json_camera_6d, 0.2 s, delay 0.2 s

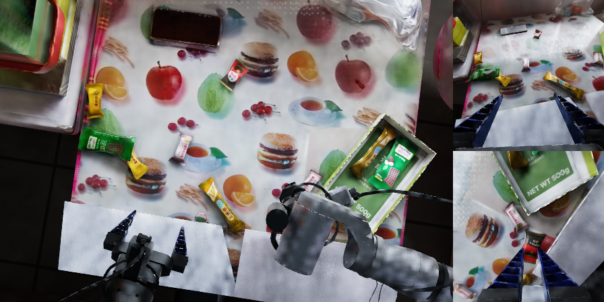R 157 129 1006, 16 -3 99, 39 92 -3, 27. L -145 149 959, 23 -74 63, 95 30 2, 103. Camera 1084, 0 -4 -100
{"right": {"position": [0.157, 0.129, 1.006], "rotation": [0.908, -0.390, -0.155, 0.389, 0.920, -0.035], "gripper": 0.027}, "left": {"position": [-0.145, 0.149, 0.959], "rotation": [0.205, -0.600, -0.773, 0.952, 0.305, 0.017], "gripper": 0.103}}

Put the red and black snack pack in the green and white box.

{"right": {"position": [0.211, 0.096, 0.967], "rotation": [0.842, -0.519, -0.145, 0.520, 0.853, -0.032], "gripper": 0.022}, "left": {"position": [-0.145, 0.149, 0.959], "rotation": [0.205, -0.600, -0.773, 0.952, 0.305, 0.017], "gripper": 0.103}}
